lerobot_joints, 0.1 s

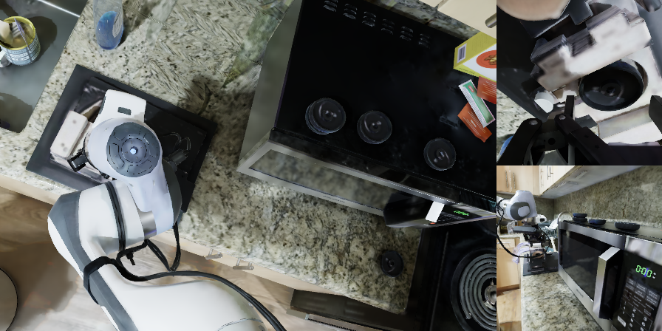R joints 11 28 10 -100 0 147 -13, 695 271 101, 28 18 -94, -55 83 0, 74. Camera 452 208 1006, 21 -25 -95, -5 -97 24
{"j1.pos": 11.4, "j2.pos": 28.0, "j3.pos": 10.1, "j4.pos": -99.9, "j5.pos": -0.3, "j6.pos": 147.3, "j7.pos": -12.9, "grip.pos": 84}

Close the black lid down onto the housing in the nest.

{"j1.pos": 12.8, "j2.pos": 22.4, "j3.pos": 9.0, "j4.pos": -102.8, "j5.pos": -3.9, "j6.pos": 145.2, "j7.pos": -11.1, "grip.pos": 85}
